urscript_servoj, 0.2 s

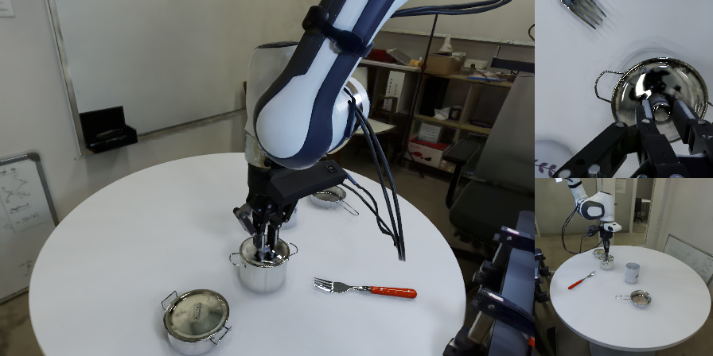R joints 23 38 -9 -121 13 158 18, 549 121 91, 0 0 -100, 24 97 0, 25. Camera 241 534 488, 54 -71 -46, -78 -62 5
servoj([0.3988, 0.6687, -0.1612, -2.1154, 0.2294, 2.7663, 0.3081])
rq_move(181)

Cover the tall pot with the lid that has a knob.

rq_move(127)
